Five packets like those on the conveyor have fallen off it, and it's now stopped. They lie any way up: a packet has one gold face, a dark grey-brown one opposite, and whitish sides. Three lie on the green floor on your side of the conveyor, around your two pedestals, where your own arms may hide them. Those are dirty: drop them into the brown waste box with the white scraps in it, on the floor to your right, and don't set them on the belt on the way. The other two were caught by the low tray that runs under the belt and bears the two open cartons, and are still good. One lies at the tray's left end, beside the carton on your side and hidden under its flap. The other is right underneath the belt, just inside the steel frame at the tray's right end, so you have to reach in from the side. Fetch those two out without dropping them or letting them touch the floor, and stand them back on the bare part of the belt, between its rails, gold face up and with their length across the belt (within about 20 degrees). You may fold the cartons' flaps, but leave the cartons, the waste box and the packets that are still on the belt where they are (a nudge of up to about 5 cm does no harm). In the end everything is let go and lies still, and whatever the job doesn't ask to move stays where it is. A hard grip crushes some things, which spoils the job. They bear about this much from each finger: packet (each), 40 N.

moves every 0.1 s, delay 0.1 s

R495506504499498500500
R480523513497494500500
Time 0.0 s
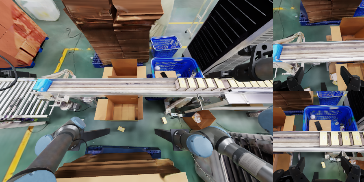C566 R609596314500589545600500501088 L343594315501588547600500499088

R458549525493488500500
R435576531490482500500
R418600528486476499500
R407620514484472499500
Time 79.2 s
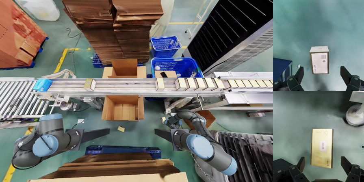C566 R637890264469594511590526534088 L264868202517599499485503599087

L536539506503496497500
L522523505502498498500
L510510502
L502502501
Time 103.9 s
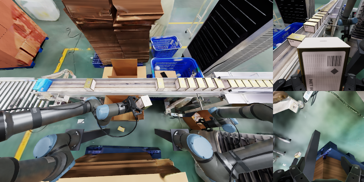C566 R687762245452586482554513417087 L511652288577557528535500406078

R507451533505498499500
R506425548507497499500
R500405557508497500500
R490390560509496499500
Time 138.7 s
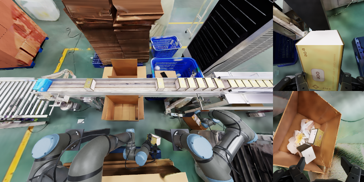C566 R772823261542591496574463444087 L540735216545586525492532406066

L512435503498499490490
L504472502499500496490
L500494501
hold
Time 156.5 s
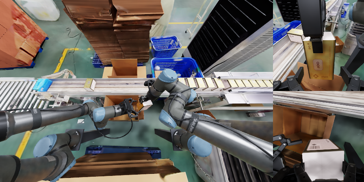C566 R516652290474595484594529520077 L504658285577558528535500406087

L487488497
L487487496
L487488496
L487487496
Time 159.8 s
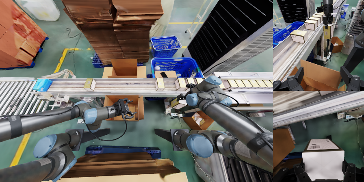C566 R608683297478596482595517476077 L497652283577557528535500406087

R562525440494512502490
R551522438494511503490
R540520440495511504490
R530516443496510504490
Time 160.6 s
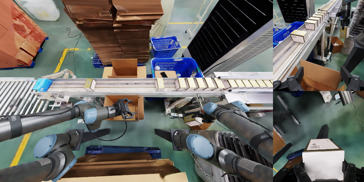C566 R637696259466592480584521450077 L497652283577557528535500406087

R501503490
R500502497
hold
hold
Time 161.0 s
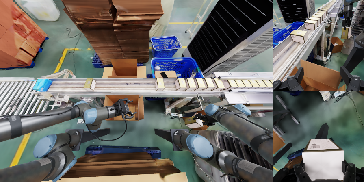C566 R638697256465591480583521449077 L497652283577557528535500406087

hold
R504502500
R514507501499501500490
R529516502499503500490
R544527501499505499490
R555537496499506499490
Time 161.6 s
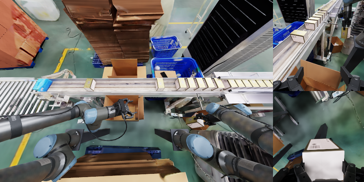C566 R643699256465591480583520447077 L497652283577557528535500406087

R562547489499506498490
R564555480499506499490
R560560471499506499490
R553561465498506500490
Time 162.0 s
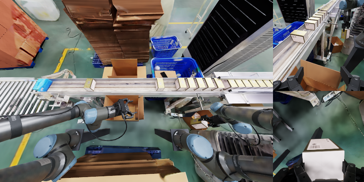C566 R667717252465592482578518440077 L497652283577557528535500406087

R541557463498506500490
R530547468499504500490
R517531478499503500490
R507514490
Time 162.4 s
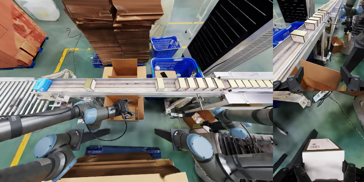C566 R681736240464592482574517435077 L497652283577557528535500406087

R501504497
hold
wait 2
R505503502501500499490
R519511509501501496490
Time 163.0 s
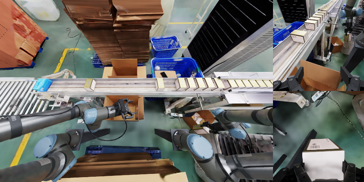C566 R682739239464592482574516434077 L497652283577557528535500406087

R541523519502503492490
R562536529502506488490
R578548537504508485490
R590558542504509482490
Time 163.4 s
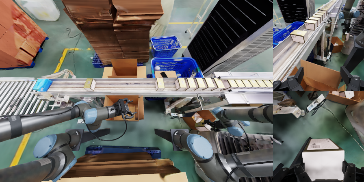C566 R698748247473595486572510431077 L497652283577557528535500406087

R597567544506511480490
R601573543506512478490
R598578540508514477490
R593579535509514476490
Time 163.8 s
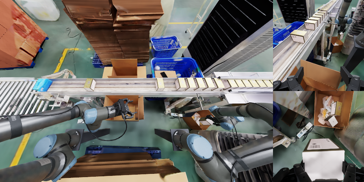C566 R733772263498600496563498422077 L497652283577557528535500406087

R583579529510515477490
R572576522511514477490
R559571516511514479490
R546563509511513480490
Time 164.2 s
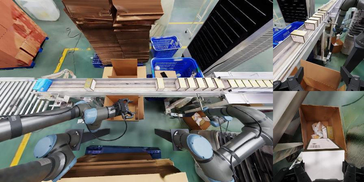C566 R760797272523597505548493412077 L497652283577557528535500406087

R534554503511512482490
R523545498510511484490
R515536496509509487490
R509526496507507491490
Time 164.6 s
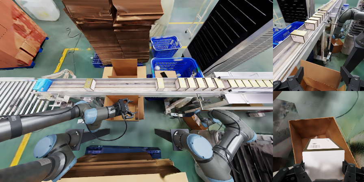C566 R775819274549586513531497405077 L497652283577557528535500406087

R504515497504504494490
R501506498502501498490
hold
hold
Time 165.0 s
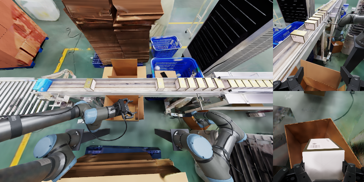C566 R777825273555582515526500404077 L497652283577557528535500406087

hold
hold
R501500501500500500514
R500500501500500500511
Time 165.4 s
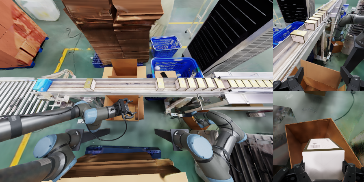C566 R777825273555582515527500404077 L497652283577557528535500406087

R500500501500500500511
R499501500500500500508
hold
hold
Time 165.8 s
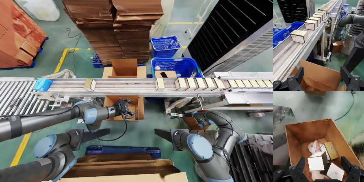C566 R777825273555582515527500404088 L497652283577557528535500406087

hold
hold
hold
hold
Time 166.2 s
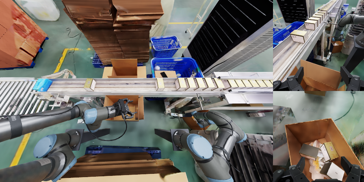C566 R777825273555582515527500404088 L497652283577557529535500406087

hold
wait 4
R499496500
R495485499
R489469499
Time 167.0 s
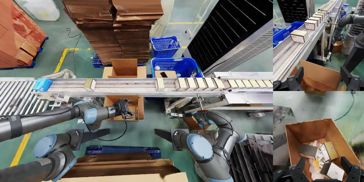C566 R776824273555582515527500404088 L497652283577557529535500406087

R484452498
R479443496
R475439493
R474442493
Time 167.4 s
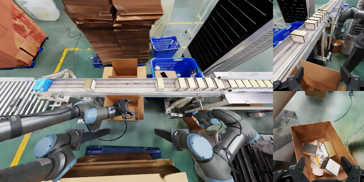C566 R769809272555582515527500404088 L497652283577557529535500406087

R477450493
R485466495
R494483498
R499494500
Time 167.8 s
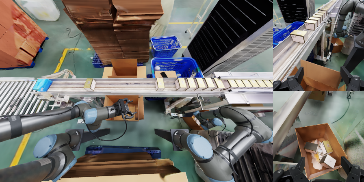C566 R762794269555582515527500404088 L497652283577557529535500406087

R501498501
R501498501
R502498501
R501498501
R501498500
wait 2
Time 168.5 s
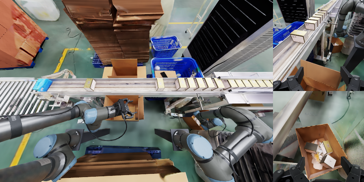C566 R761792269555582515527500404088 L497652283577557529535500406087

hold
hold
hold
hold
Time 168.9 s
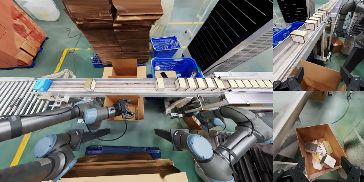C566 R761792269555582515527500404088 L497652283577557529535500406087

hold
hold
hold
hold
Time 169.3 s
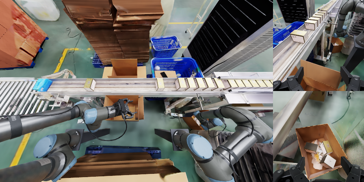C566 R761792269555582515527500404088 L497652283577557529535500406087

hold
hold
hold
hold
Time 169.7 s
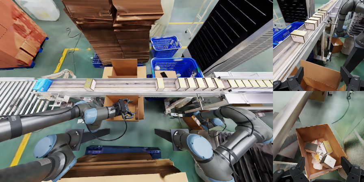C566 R761792269555582515527500404088 L497652283577557529535500406087

done
